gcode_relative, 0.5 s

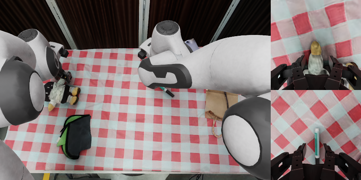R 525 -71 84, 0 2 -100, 75 -66 -1, 38. L 518 381 28, -1 -1 -100, -27 -96 1, 54. Camera 109 -7 895, 39 3 -92, 5 -100 -1

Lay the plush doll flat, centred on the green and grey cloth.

T1 G91 G1 X-0.4 Y-0.2 Z0.6 A0.1 B0.0 C-0.1 S37.7
T2 G91 G1 X0.0 Y0.0 Z0.0 A0.0 B0.0 C0.0 S54.1
